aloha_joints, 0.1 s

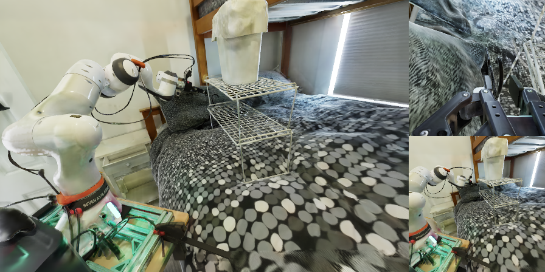R joints 15 57 -23 -58 -51 134 -94, 895 -105 239, 49 -73 -47, -79 -60 12, 28. Camera -233 -559 484, 82 37 -44, 35 -93 -14
[0.263, 1.002, -0.397, -1.004, -0.888, 2.333, -1.643, 0.32]

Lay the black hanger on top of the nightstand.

[0.190, 1.043, -0.341, -0.915, -0.840, 2.347, -1.740, 0.32]
